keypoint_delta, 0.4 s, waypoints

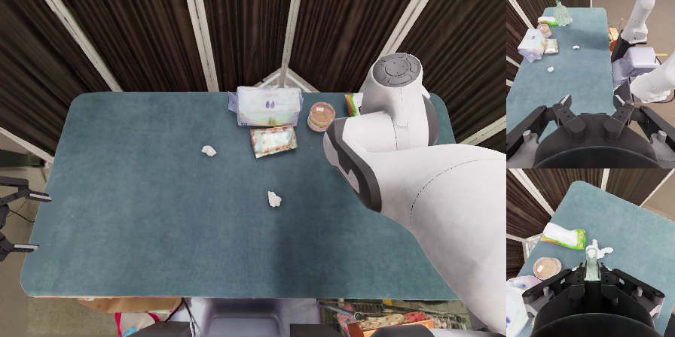R 330 650 358, 31 94 16, 44 0 -90, 20. L -412 531 97, 56 83 0, 1 0 -100, 85. Camera 850, 0 93 37, 100 0 0

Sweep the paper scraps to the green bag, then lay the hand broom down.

R474486507497507466474506500 L500500500500500500500500500
